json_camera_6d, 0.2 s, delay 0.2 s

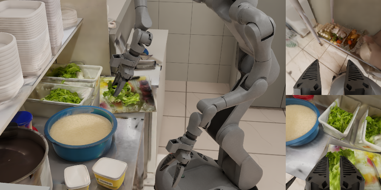R -148 -19 1939, -43 78 46, -27 -60 76, 47. L 122 407 1828, -43 86 27, -43 -45 78, 119. Base. Camera 1101, 0 -86 -52
{"right": {"position": [-0.148, -0.019, 1.939], "rotation": [-0.863, -0.202, -0.464, -0.267, -0.597, 0.756], "gripper": 0.047}, "left": {"position": [0.122, 0.407, 1.828], "rotation": [-0.797, -0.222, -0.562, -0.425, -0.455, 0.783], "gripper": 0.119}, "base": [0.000, 0.000, 0.000]}

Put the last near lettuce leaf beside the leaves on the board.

{"right": {"position": [-0.147, -0.003, 1.951], "rotation": [-0.860, -0.206, -0.466, -0.263, -0.605, 0.752], "gripper": 0.046}, "left": {"position": [0.122, 0.407, 1.828], "rotation": [-0.797, -0.222, -0.562, -0.425, -0.455, 0.783], "gripper": 0.119}, "base": [0.000, 0.000, 0.000]}
